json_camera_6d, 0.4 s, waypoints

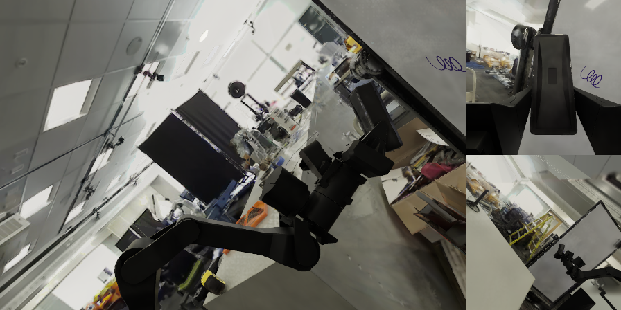R 248 -39 456, 58 -81 7, -13 -18 -98, 44. Camera 342, -76 -65 -7
{"arm": {"position": [0.248, -0.039, 0.456], "rotation": [-0.803, -0.559, 0.206, -0.128, -0.175, -0.976], "gripper": 0.044}}

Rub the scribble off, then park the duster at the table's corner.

{"arm": {"position": [0.285, -0.093, 0.428], "rotation": [-0.893, -0.271, 0.360, -0.318, -0.186, -0.930], "gripper": 0.000}}
